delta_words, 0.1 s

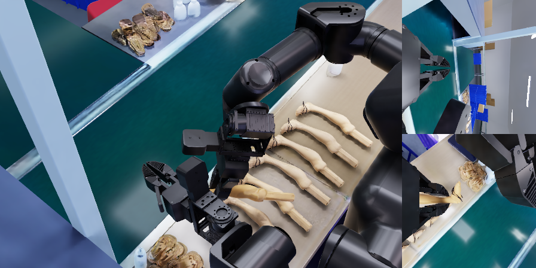R 29 917 587, -26 96 -7, -12 4 99, 20. L -118 806 571, -65 22 72, 75 3 67, 5. Camera 1025, -1 77 64, 100 1 0

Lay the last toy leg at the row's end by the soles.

R right 10 down 14 near 10 tipnear 1 cw 9 tipright 1 close 20 L close 1
